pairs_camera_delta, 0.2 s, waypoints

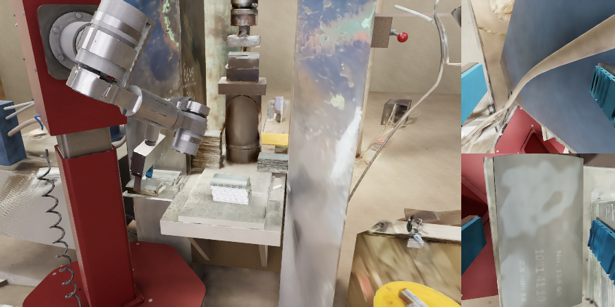R -304 96 1189, -28 79 54, 27 -48 84, 74. L -444 -449 1324, 48 67 57, 84 -17 -51, 74. Camera 550, 0 -93 -37

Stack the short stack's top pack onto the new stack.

R: position x=+28 y=-36 z=-24 rotation rx=-1.0 ry=-0.6 rz=+0.1
